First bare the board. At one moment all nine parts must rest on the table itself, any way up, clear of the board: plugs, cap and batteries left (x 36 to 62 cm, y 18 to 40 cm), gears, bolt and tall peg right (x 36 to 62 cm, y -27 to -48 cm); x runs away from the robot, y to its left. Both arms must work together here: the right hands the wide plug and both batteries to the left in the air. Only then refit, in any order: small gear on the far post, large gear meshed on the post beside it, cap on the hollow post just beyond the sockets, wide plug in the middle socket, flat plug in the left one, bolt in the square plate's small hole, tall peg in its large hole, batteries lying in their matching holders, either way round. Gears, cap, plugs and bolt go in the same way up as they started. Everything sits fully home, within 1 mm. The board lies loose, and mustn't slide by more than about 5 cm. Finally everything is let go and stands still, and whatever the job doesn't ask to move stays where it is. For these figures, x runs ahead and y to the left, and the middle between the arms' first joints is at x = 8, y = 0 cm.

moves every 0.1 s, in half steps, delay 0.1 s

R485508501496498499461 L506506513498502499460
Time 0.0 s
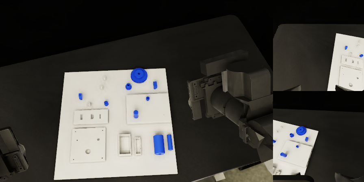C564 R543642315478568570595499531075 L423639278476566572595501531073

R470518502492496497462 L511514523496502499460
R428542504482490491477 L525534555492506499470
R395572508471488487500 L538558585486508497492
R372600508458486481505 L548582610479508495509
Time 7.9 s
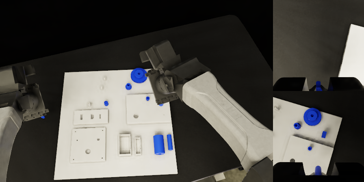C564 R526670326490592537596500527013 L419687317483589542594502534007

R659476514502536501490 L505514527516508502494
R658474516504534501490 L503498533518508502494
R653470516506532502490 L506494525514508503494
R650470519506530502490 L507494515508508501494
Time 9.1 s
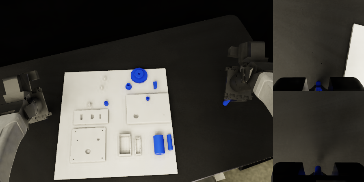C564 R576684331508593535599498484013 L419690320482585549595501532007

R495510520509494503490 L508494501
R495504515507494505490 L508494501
R495504509503494503490 L506494500
R494504504501494504490 L506496500
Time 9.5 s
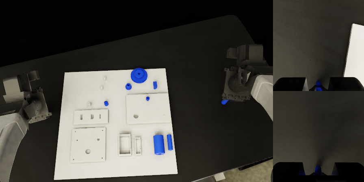C564 R576685334508592539599498484013 L419690321483585549595501531007

R493506502501494504490 L504496499
R494506500499494504490 L504496499
R496504501499494504490 L503496499
R498504499 L501496498
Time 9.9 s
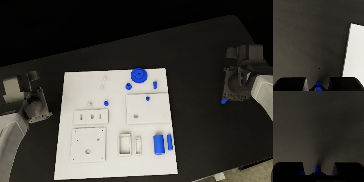C564 R576685334506592539599499486013 L420690321484585550595500530007

L501496498
L499496497
L498496499
L496496499
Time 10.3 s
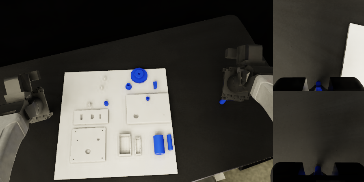C564 R575686334505592539599500487013 L420690321485585550595500530007

L496496499
L496496499
L496496499
L496496499
R500504500 L498500499
R498508499 L502504501499500502494
R498508499 L502504501
R498508499 L502504501
R498506499501500498523 L500502500499500502523
R498504499501500498523 L497500501499500502523
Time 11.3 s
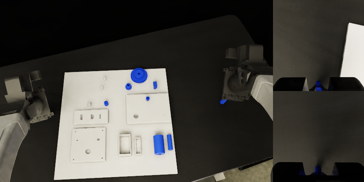C564 R575686334505592539599500487015 L421690321485586550596500529009

R498502499501500498520 L497500501499500502520
R500498500 L497498501
R500484500 L498486499
R499470497 L498474499
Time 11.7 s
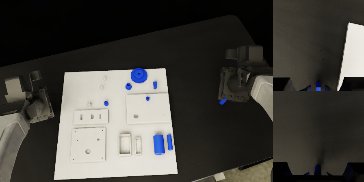C564 R575686334505592539599500487036 L421691320485586549596500529029

R499436497 L501448498
R499402496 L499422502
R491386497503498499500 L497418509506500502500
R480386495 L498424512508500503500
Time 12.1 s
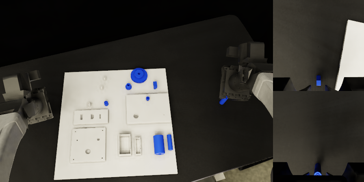C564 R576680335505592539599500487036 L421684319485587548596500529029

R442416484503486499500 L497452508
R410440479500478500500 L499478504
R367456480500468500500 L499490504
R346460486503464499500 L497490508
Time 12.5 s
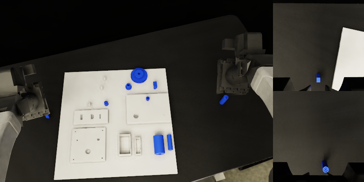C564 R564675334501593537600500498036 L421680319485586549596500529029

R341458493504464499500 L496490511
R344460498504466499500 L495490513
R348470499504468501500 L497490514
R351486496498470499500 L497496509
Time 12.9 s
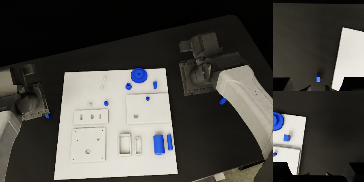C564 R537672334490591540597501523036 L421678320485585550596500529029

R360494489496470499500 L499504504
R368494489497472497500 L498510499
R402508489499480497500 L498510499
R431524491499486497500 L498510499
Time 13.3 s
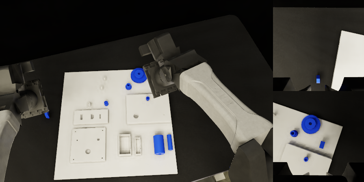C564 R514674333483592536591501541036 L421677320485585550596500529029

R466530494499494497500 L500510500
R482528504 L500508500
R491514507 L500508500
R492506504 L498508499
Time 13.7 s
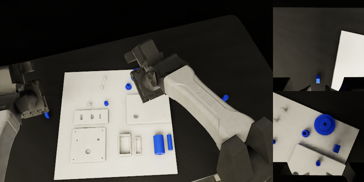C564 R510679332482592534590501544036 L421677320485585550596500529029

R495502502 L498508499
R496500501 L498508499
R496502499 L498508499
R497502497 L498504499
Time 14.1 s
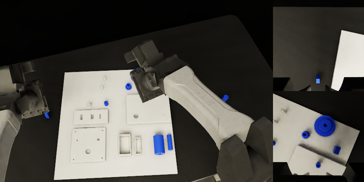C564 R509679332482592535590501544036 L421678320485585550596500529029

hold
hold
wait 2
R500508506
R497520508
